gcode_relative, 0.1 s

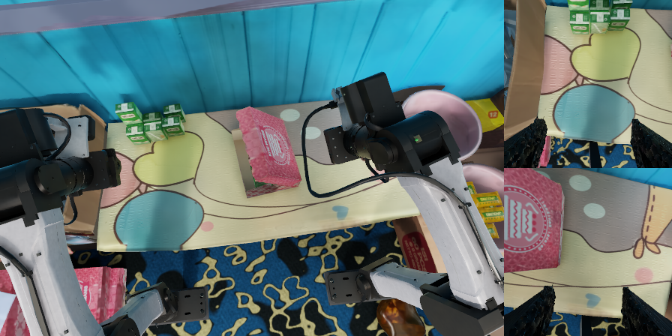R 295 -184 279, 45 1 -89, 16 -98 7, 53. L 276 308 306, 46 0 -89, 3 -100 1, 67. Camera 33 24 872, 35 -2 -94, -10 -99 -2

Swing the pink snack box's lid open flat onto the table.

T1 G91 G1 X6.9 Y25.8 Z-5.7 A-1.4 B-0.2 C0.6 S26.1
T2 G91 G1 X-0.1 Y0.6 Z0.0 A0.0 B0.0 C0.0 S53.1
